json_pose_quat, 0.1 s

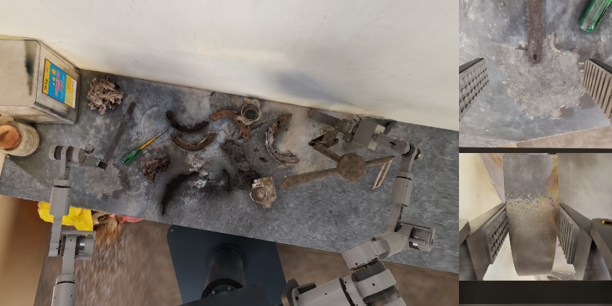R 446 -654 57, 46 20 -87, -77 57 -27, 39. L 571 382 112, 1 0 -100, -65 -76 -1, 78. Camera 318 -123 1488, 10 -2 -99, -26 -97 -1
{"right": {"position": [0.446, -0.654, 0.057], "rotation": [0.255, -0.461, 0.850, -0.023], "gripper": 0.039}, "left": {"position": [0.571, 0.382, 0.112], "rotation": [0.003, -0.938, 0.347, -0.003], "gripper": 0.078}}

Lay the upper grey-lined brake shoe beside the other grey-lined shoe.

{"right": {"position": [0.445, -0.656, 0.063], "gripper": 0.000}, "left": {"gripper": 0.080}}
